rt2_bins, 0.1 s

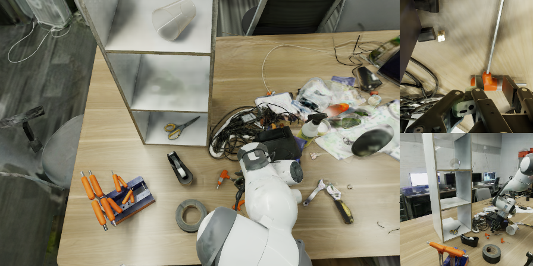R 583 -218 51, 22 44 -87, -89 45 0, 31. Camera 225 -68 1155, 46 1 -89, 1 -100 0

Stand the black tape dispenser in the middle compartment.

0 129 142 135 128 128 120 167
